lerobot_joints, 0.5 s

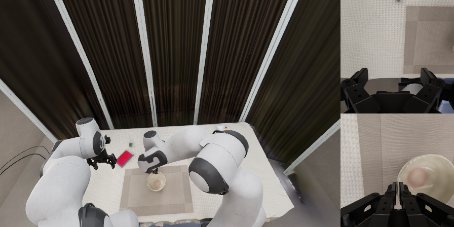R joints 25 13 16 -135 4 140 83, 349 81 100, -16 0 -99, -99 0 16, 5. L joints 17 -28 -2 -151 2 113 -30, 316 349 259, -19 1 -98, -1 -100 -1, 85. Camera -109 -19 1086, 70 -2 -71, -6 -100 -4
{"right_j1.pos": 25.1, "right_j2.pos": 12.8, "right_j3.pos": 16.0, "right_j4.pos": -135.1, "right_j5.pos": 4.2, "right_j6.pos": 140.0, "right_j7.pos": 83.0, "right_grip.pos": 6, "left_j1.pos": 17.0, "left_j2.pos": -28.0, "left_j3.pos": -2.0, "left_j4.pos": -151.2, "left_j5.pos": 2.5, "left_j6.pos": 112.6, "left_j7.pos": -30.2, "left_grip.pos": 100}

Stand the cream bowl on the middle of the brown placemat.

{"right_j1.pos": 26.0, "right_j2.pos": 14.9, "right_j3.pos": 16.3, "right_j4.pos": -136.9, "right_j5.pos": 4.5, "right_j6.pos": 144.0, "right_j7.pos": 84.2, "right_grip.pos": 0, "left_j1.pos": 17.0, "left_j2.pos": -28.0, "left_j3.pos": -2.0, "left_j4.pos": -151.2, "left_j5.pos": 2.5, "left_j6.pos": 112.6, "left_j7.pos": -30.2, "left_grip.pos": 100}
